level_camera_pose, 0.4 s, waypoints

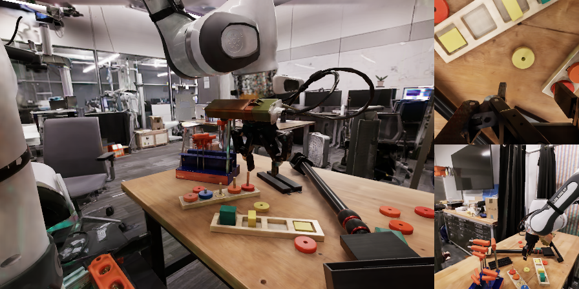R 100 161 470, 11 99 12, -78 0 63, 53. Camera 260, 0 21 98, 100 2 0
R525540368511599512422500563053

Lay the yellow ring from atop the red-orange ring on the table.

done
